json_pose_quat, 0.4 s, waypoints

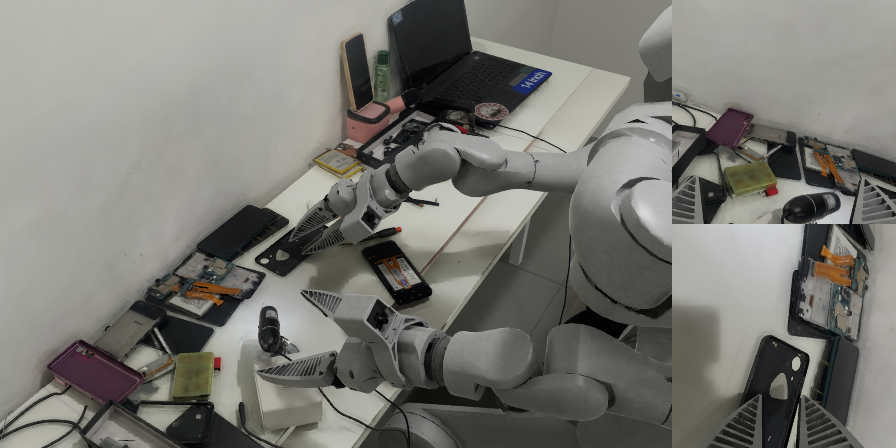R 551 -36 46, 67 26 -69, 65 23 72, 27. L 353 264 186, 93 1 -38, 12 -95 27, 119. Camera -79 780 926, 43 -64 -63, -83 -55 -1
{"right": {"position": [0.551, -0.036, 0.046], "rotation": [0.221, 0.527, 0.754, 0.324], "gripper": 0.027}, "left": {"position": [0.353, 0.264, 0.186], "rotation": [0.081, 0.820, 0.127, 0.552], "gripper": 0.119}}

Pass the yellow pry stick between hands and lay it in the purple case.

{"right": {"position": [0.552, -0.052, 0.062], "rotation": [0.132, 0.509, 0.822, 0.219], "gripper": 0.051}}
